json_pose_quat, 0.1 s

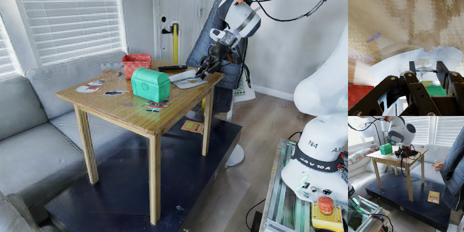R 499 -169 26, 37 58 -73, -84 55 1, 34. Camera 137 678 361, 44 -73 -52, -86 -51 1
{"arm": {"position": [0.499, -0.169, 0.026], "rotation": [0.321, -0.442, 0.818, 0.179], "gripper": 0.034}}

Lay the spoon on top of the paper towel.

{"arm": {"position": [0.503, -0.171, 0.024], "rotation": [0.325, -0.446, 0.815, 0.178], "gripper": 0.000}}
